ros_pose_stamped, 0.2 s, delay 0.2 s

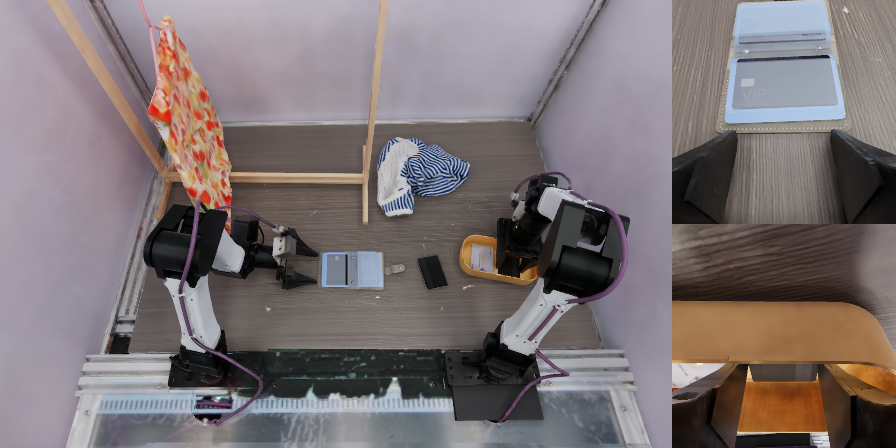R 251 -402 16, 0 0 -100, -21 -98 0, 53. L 251 95 18, -2 -98 -18, -100 3 -1, 71. Camera -169 20 968, 50 1 -87, -1 -100 -2
right_pose: {position: {x: 0.2510, y: -0.4020, z: 0.0165}, orientation: {x: 0.994, y: -0.105, z: 0.000, w: 0.002}}
right_gripper: {position: 0.0529}
left_pose: {position: {x: 0.2510, y: 0.0945, z: 0.0176}, orientation: {x: 0.535, y: -0.553, z: 0.449, w: 0.454}}
left_gripper: {position: 0.0707}

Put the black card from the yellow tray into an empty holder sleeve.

right_pose: {position: {x: 0.2516, y: -0.4022, z: 0.0470}, orientation: {x: 0.994, y: -0.105, z: -0.001, w: 0.002}}
right_gripper: {position: 0.0437}
left_pose: {position: {x: 0.2510, y: 0.0945, z: 0.0176}, orientation: {x: 0.534, y: -0.554, z: 0.448, w: 0.455}}
left_gripper: {position: 0.0704}
